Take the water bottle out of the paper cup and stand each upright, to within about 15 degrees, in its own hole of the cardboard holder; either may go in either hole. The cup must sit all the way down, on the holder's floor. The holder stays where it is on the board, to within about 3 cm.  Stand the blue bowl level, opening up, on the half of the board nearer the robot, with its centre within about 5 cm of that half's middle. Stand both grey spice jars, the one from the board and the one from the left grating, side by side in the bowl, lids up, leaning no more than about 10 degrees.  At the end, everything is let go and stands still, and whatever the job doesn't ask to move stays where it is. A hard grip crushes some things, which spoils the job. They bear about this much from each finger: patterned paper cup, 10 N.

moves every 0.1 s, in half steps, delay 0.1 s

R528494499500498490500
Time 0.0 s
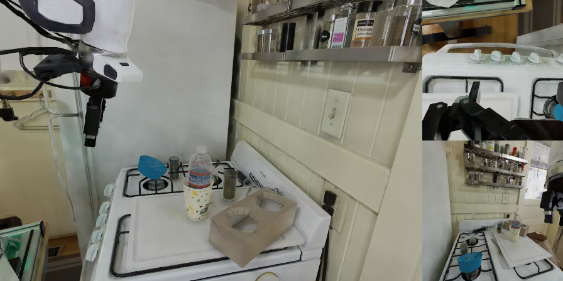C519 R429550390471595512471479593087e343471326

R556490498502496482500
R604480497501494466500
R640470492499490454500
R664464490499490448500
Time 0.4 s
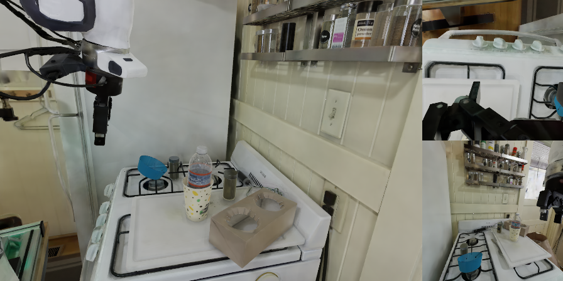C519 R437549390481597514469481593087e344471326

R674462487499488446500
R676462487499488446500
R676464487497486446500
R650468490497488454500
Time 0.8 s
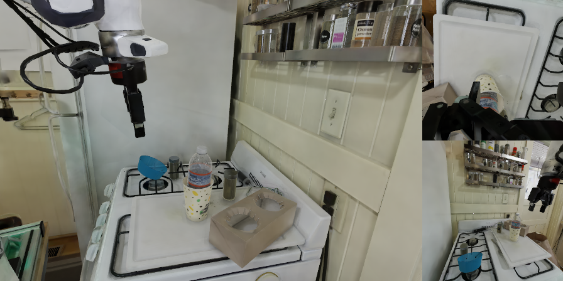C519 R461544390508599514461490591087e347469329

R626474491497490462500
R582482492497492476500
R550488491496494486500
R528490491496496492500
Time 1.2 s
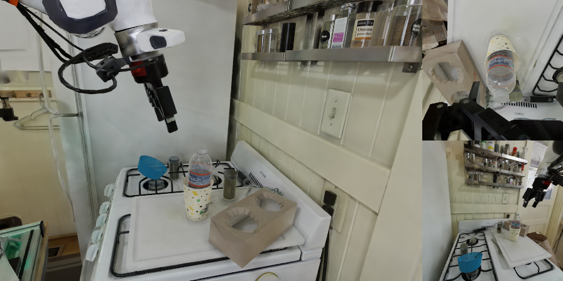C519 R477541389525596515457497590087e351466332

R520490491496496494500
R516490492498496494500
R516490492498498494500
R514492492
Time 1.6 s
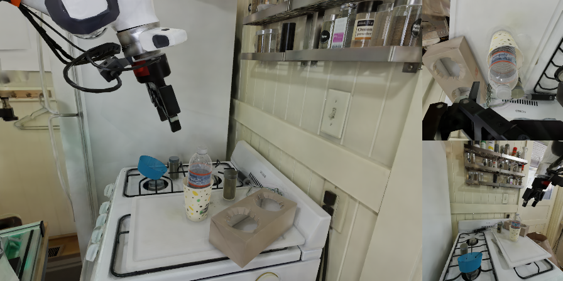C519 R479541389526595515456499590087e351466333

R508496494
R504498498
hold
hold
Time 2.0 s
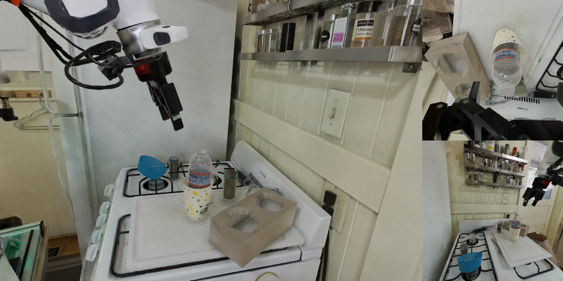C519 R480540388528595514455500589087e351466333

hold
R524520511500500500468
R547538525502500498468
R571562536502500498470
R585580546502498498481
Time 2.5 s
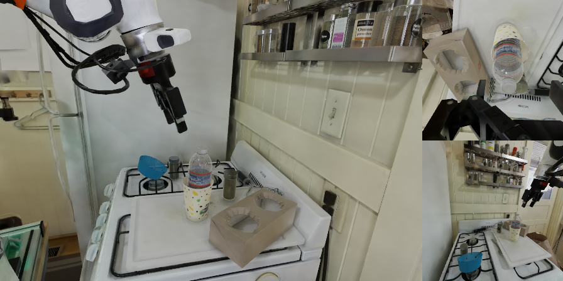C519 R484542390530594515455500590069e355465334

R575580542500498500490
R561570538
R545558533
R533546529
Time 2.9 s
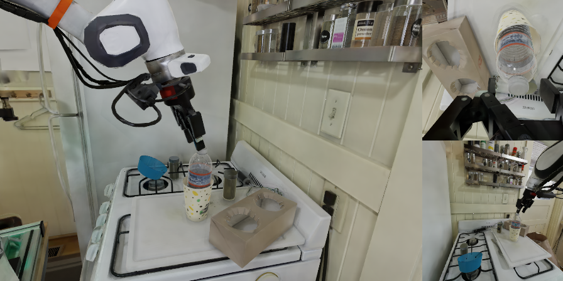C519 R494554394531594514455501589054e368461340

R519528524
R507514520
R498502516
R494496514
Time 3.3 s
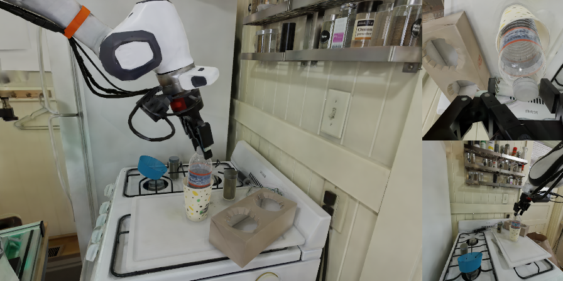C519 R498559395530594514455501589054e375460343

R492494514
R492496512
R492498508
R494498504
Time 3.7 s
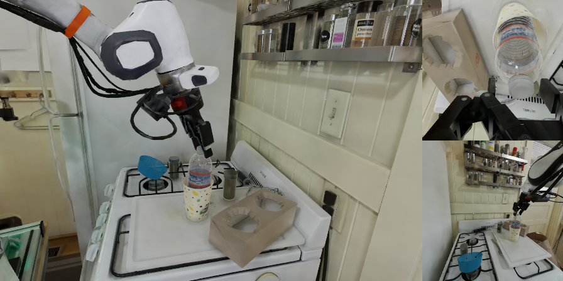C519 R498559397530594514454501589054e375460343

R496498500
R496498500
R496498500
R496498500
R496498500
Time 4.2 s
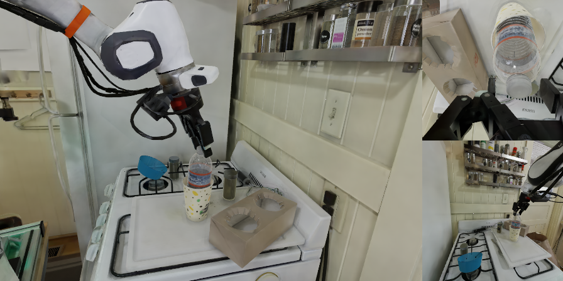C519 R498558397530594515454501589054e375460343

R496500498
R496502498
R496502498
R496502498
R496502498500502500460
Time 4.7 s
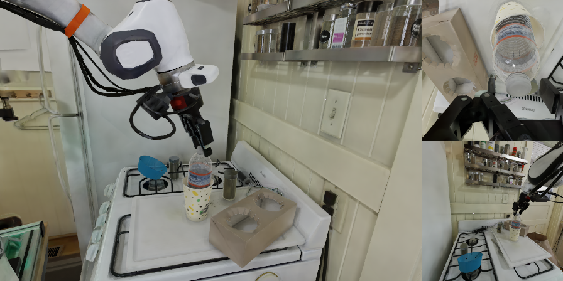C519 R498558397530594515455500589054e375460343

R496502498500500500460
R496502498500500500460
R496502498500500500460
R498502498500500500467
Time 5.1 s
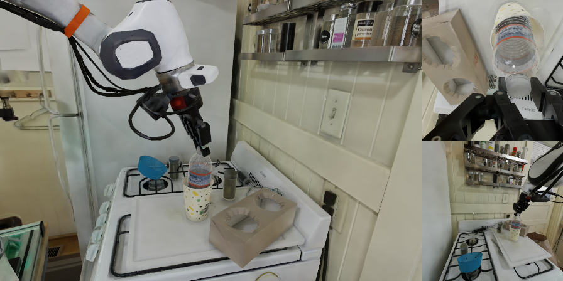C519 R498558397530594515455500589030e375460343

R498502498500500500472
R498502500500500500472
R500502500500500500472
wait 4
R500482500
R500464500
R500440500
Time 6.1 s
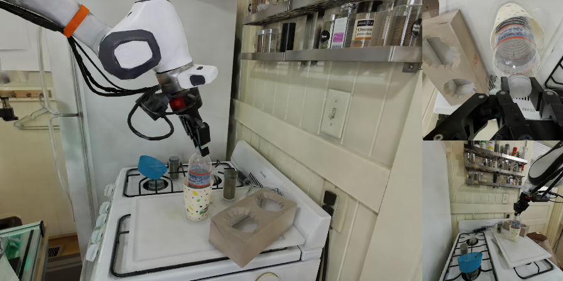C519 R497558397530594515455500589028e374460343

R502418500
R506376502
R510344502
R526328501
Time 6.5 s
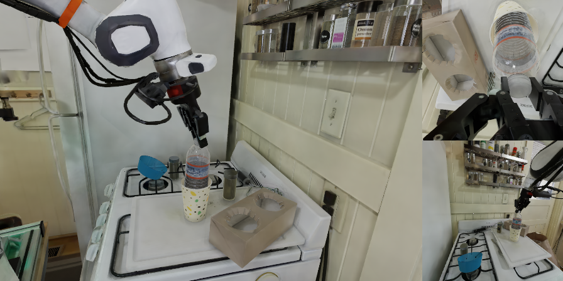C519 R496550397530594515455500589028e371460341

R544324497
R594372489498500496490
R642422484
R680470481492498498490
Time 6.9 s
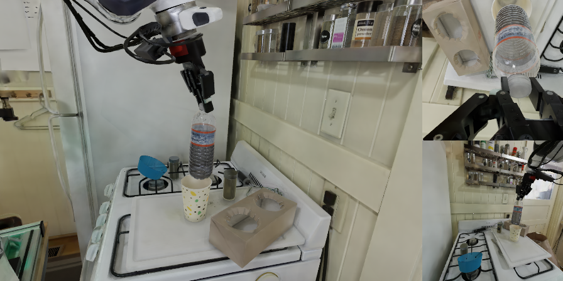C519 R500528396532593517456499590028e369461340

R706500480490498498490
R716514482488496498490
R720514484490496496490
R688528491492496494490
